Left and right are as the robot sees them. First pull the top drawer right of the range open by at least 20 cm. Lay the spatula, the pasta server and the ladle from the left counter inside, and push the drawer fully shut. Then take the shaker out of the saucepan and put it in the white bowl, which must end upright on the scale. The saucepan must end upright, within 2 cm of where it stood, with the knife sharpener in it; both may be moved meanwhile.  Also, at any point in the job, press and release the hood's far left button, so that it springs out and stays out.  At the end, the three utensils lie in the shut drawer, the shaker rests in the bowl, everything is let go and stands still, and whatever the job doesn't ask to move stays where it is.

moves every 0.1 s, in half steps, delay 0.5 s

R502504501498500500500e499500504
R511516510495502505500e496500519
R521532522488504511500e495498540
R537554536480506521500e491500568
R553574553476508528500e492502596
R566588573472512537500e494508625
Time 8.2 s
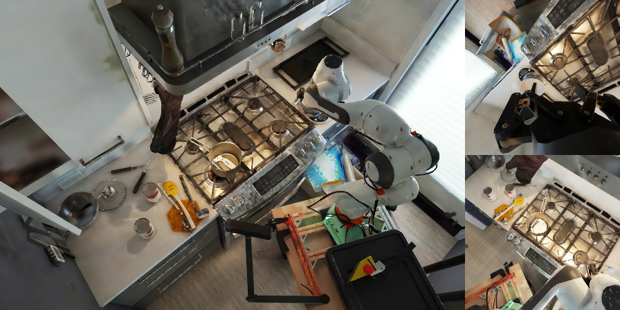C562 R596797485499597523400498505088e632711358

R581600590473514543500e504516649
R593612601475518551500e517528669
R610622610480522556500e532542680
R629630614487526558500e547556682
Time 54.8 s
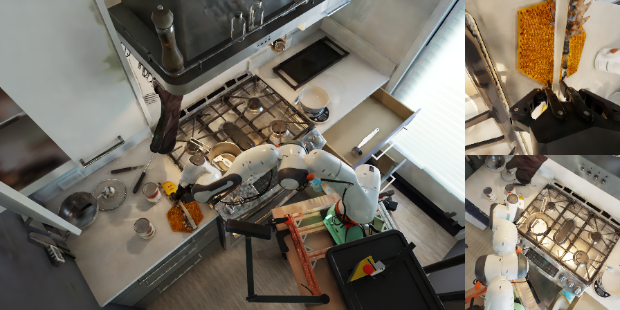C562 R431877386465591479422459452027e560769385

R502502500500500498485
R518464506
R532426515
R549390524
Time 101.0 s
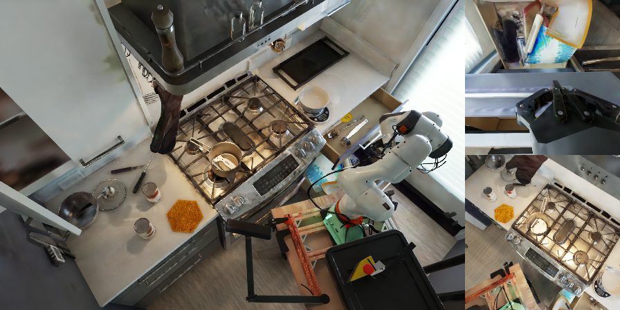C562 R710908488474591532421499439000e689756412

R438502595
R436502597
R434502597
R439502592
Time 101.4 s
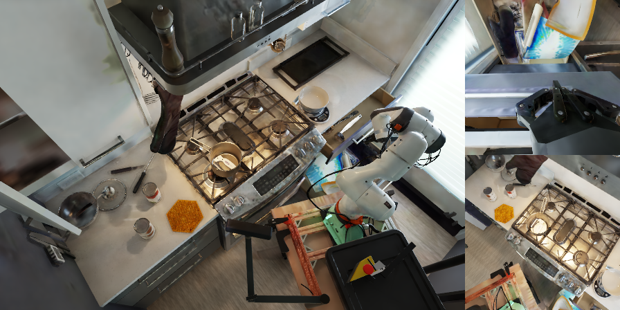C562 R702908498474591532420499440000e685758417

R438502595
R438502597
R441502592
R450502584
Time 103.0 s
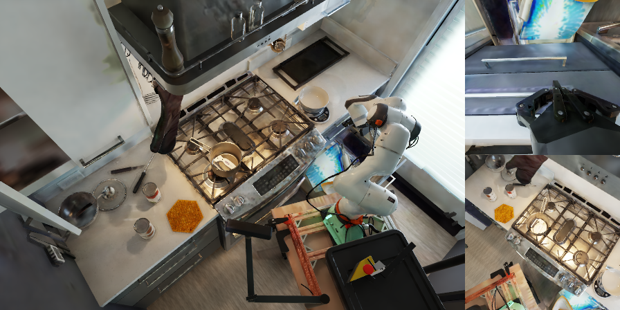C562 R679908527474591534419499441000e671765431

R486342431479508499500
R475342430477510499500
R473346428477512497500
R475348430477514497500
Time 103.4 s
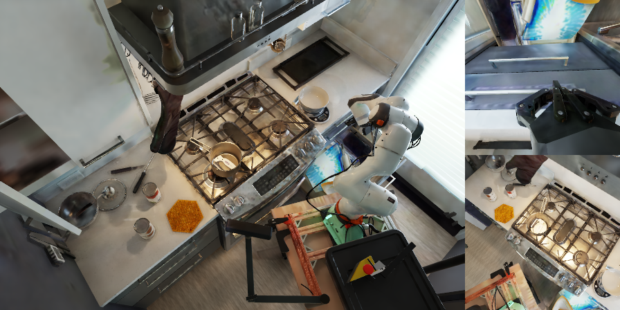C562 R683900526475590535418500442000e670759428

R477350429479514497500
R478352433479514499500
R479352435479514499500
R479354437481514498500
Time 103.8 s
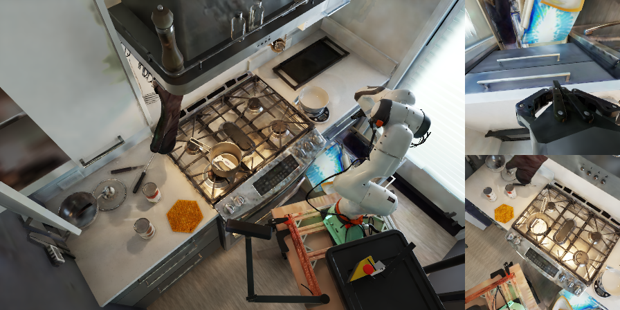C562 R683878521475593528416494446000e664743421

R478354439481514498500
R480396451487510499500
R484438465491508498500
R486478476496504499500
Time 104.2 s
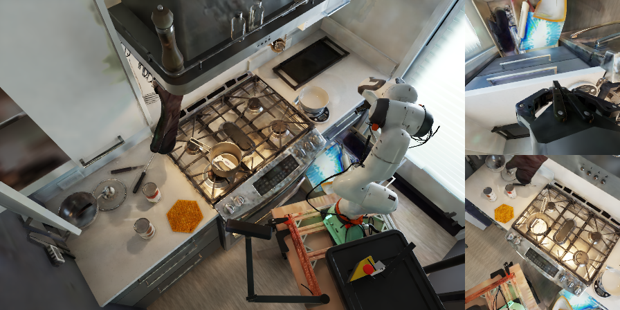C562 R681857514477595520413489452000e655730412

R490500482
R491504488
R492500492
R493496496
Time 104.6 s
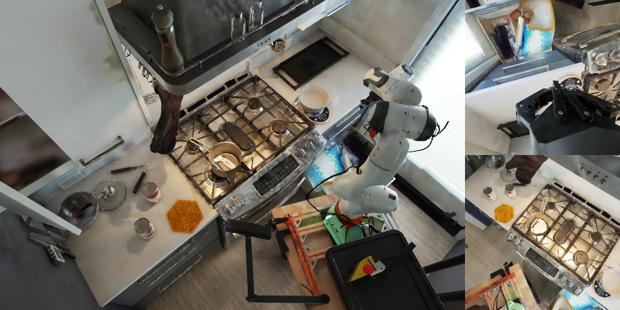C562 R680839509479597514410486458000e650723403

R495494497
R498494499
R500494498
R500496498
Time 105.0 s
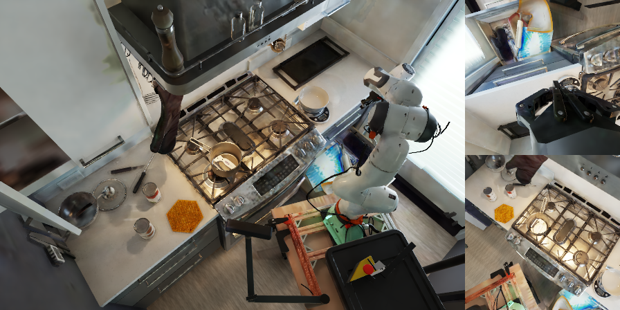C562 R679840507479597513410486459000e649722402

hold
hold
hold
hold
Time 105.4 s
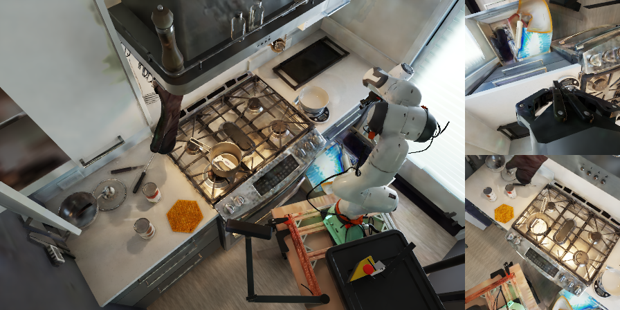C562 R678839507479597513410486459000e649721401

hold
hold
hold
hold
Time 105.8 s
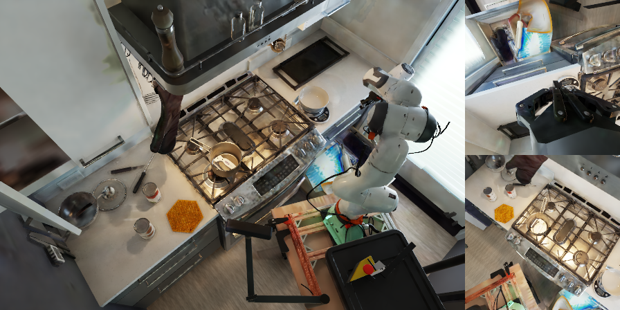C562 R678839506479597513410486459000e648721401

hold
R487502507e497502505
R447502521498496500500e488502509
R383502535496492501500e473504515
R308502547492486500500e456504521
R234500550490482500500e438506523
R295500536492486500500e453506519
R261498525491484498500e443508519
R225498502491482496500e432508516
R288498500493486496500e448508514
R227498473491482496500e433510512
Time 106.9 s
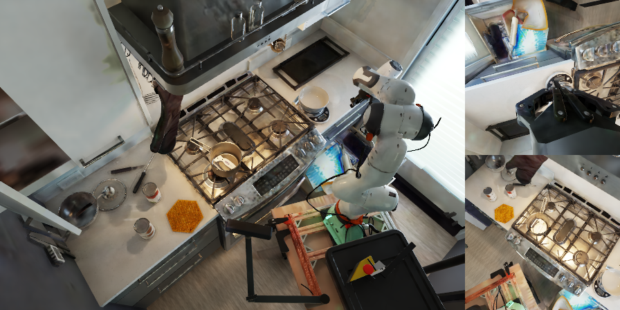C562 R655839511477597509412484454000e643721402

R188498439490478494500e421512506
R262500449493484496500e438512508
R222500411490480494500e426514501
R207500371490478494500e419514494
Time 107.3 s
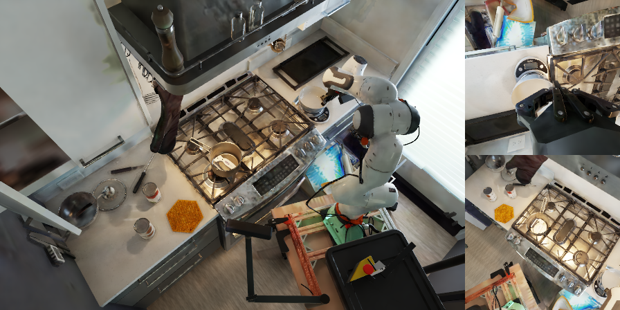C562 R614839512478597502417482447000e633721403

R281502399492484494500e438514500
R260500359492482494500e430516492
R263500327492482492500e427516484
R326502372492486494500e443516493
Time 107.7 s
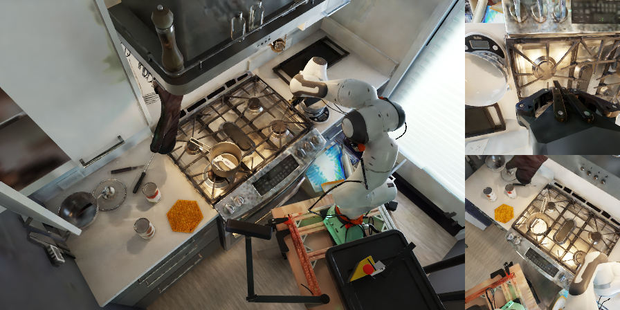C562 R572838500480598496422482440000e622721401

R322500342492484494500e439516485
R338500334494484493500e443516483
R346500324494486491500e444516480
R368500338496488493500e448516481
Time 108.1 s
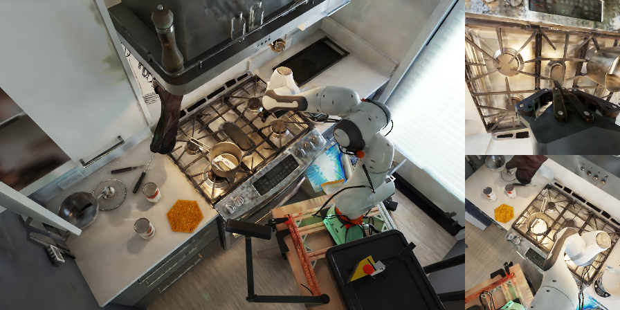C562 R534837478483598492428482433000e613722398

R410502386496490493500e461514491
R453504447497494495500e474514502
R482506494
R495506515
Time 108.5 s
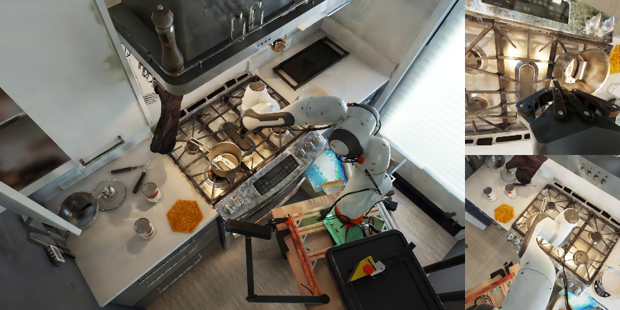C562 R507836450486598489434482427000e605722393

R496508519
R495506514
R494506512
R492506510
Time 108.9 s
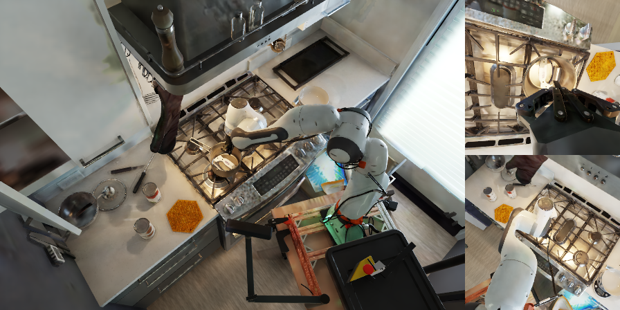C562 R496835433487599488437483425000e601722389

R494504508
R495502503
hold
hold
